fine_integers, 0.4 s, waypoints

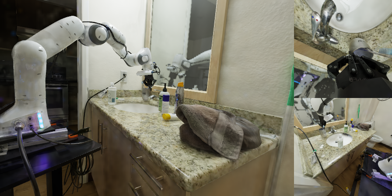R 823 -98 110, 25 -6 -97, -13 99 -10, 5. Camera -221 -821 208, 80 58 -14, 59 -80 6
82345,-9756,11041,-2112,28826,-1213,502

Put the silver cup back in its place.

81818,-9629,12168,-2051,29005,-1174,0
